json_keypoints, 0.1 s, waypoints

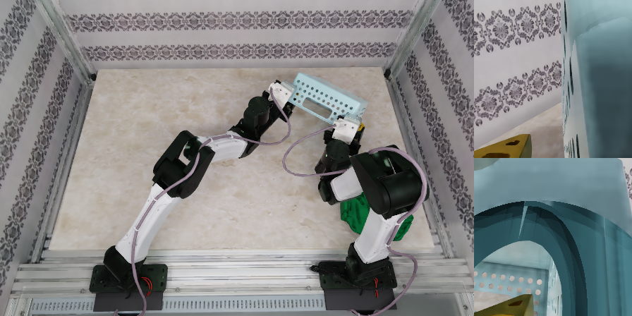R 393 -325 161, 83 -55 4, -55 -82 13, 24. L 517 -159 166, 76 -65 4, -64 -76 -12, 23. Camera -165 11 944, 50 0 -87, -1 -100 -1
{"right": {"points": [293.5, -258.8, 156.2, 405.5, -307.1, 158.2, 381.4, -343.0, 163.7]}, "left": {"points": [425.7, -80.9, 161.3, 503.0, -175.1, 163.8, 530.5, -142.6, 169.0]}}

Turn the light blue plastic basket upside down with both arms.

{"right": {"points": [287.6, -262.6, 155.1, 400.8, -308.0, 159.0, 377.2, -345.0, 162.7]}, "left": {"points": [421.9, -82.1, 155.3, 496.1, -178.9, 159.3, 525.2, -146.7, 161.9]}}
